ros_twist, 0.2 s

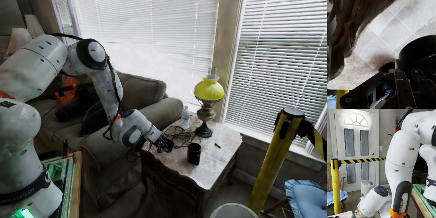R 567 208 88, 57 -8 -82, 43 88 22, 7. Camera 263 -466 733, 34 83 -45, 92 -39 -1

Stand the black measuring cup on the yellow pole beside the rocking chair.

twist: {linear: {x: 0.072, y: -0.100, z: 0.199}, angular: {x: 0.00, y: 0.00, z: -0.02}}
gripper: {position: 0.000}
